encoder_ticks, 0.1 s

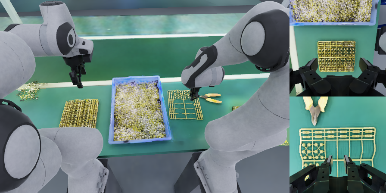R joints 1 -3 3 -161 1 158 53, 374 -275 87, 0 0 -100, -100 9 0, 24. L joints -1 -40 1 -153 1 112 44, 328 300 311, -2 0 -100, -100 -1 2, 85. Camera -236 50 858, 63 -4 -77, -7 -100 0
2054,2014,2087,218,2056,3843,2652,24,2038,1594,2060,306,2058,3322,2548,85

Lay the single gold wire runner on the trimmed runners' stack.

2053,2044,2088,218,2046,3875,2663,24,2038,1594,2060,306,2058,3322,2548,85
